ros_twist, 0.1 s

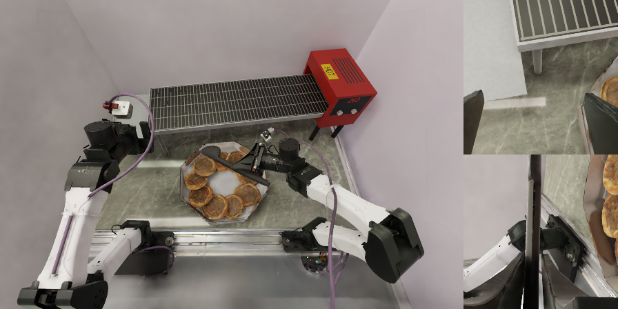R 212 -27 224, 34 90 -27, 9 -32 -94, 14. L 286 296 288, 90 -3 -43, -3 -100 0, 81. Camera -121 -3 856, 51 -1 -86, -1 -100 1

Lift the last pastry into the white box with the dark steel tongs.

right_twist: {linear: {x: 0.066, y: 0.060, z: 0.155}, angular: {x: -0.30, y: -0.63, z: -0.23}}
right_gripper: {position: 0.000}
left_twist: {linear: {x: 0.000, y: 0.000, z: 0.000}, angular: {x: 0.00, y: 0.00, z: 0.00}}
left_gripper: {position: 0.081}
